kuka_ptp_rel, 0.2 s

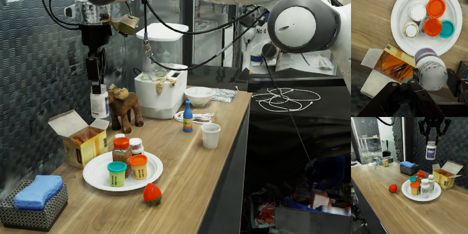R joints -9 30 0 -62 1 94 -24, 699 -107 251, 1 2 -100, -25 97 2, 39. Camera 286 742 569, 22 -89 -40, -97 -24 0

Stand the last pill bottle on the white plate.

PTP_REL {A1 0.16, A2 -1.08, A3 0.00, A4 -6.93, A5 0.03, A6 5.74, A7 -0.39}
GRIP(0.0)
